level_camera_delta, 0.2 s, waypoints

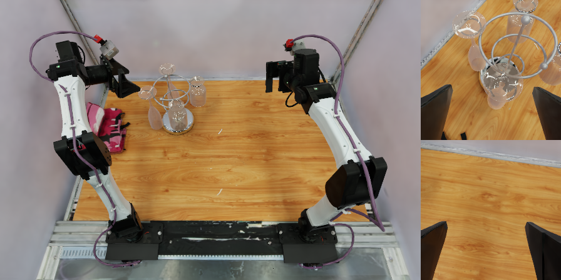R 233 670 639, -13 47 87, 99 0 15, 93. L -292 651 638, 79 34 52, 56 -3 -83, 93. Camera 968, -2 86 51, 100 2 0

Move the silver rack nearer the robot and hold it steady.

R500500500 L506489495505507495500
